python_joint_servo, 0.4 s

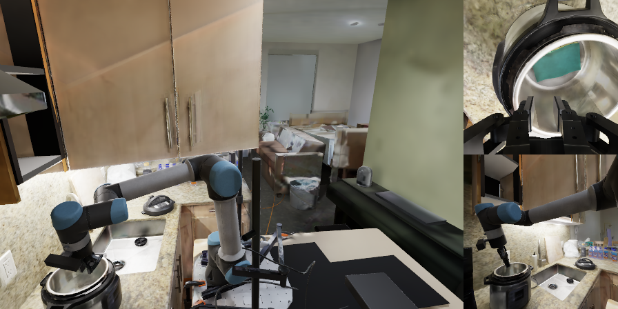R joints -160 -83 91 -97 -111 304, 489 223 426, 10 -35 -93, 96 -21 18, 22. Camera 91 998 1042, -14 -95 -28, -99 15 0
arm.servo_j([-2.799, -1.441, 1.586, -1.689, -1.941, 5.302])
arm.gripper.move(0.022)

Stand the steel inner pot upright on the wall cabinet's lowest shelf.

arm.servo_j([-2.806, -1.433, 1.595, -1.711, -1.932, 5.303])
arm.gripper.move(0.023)
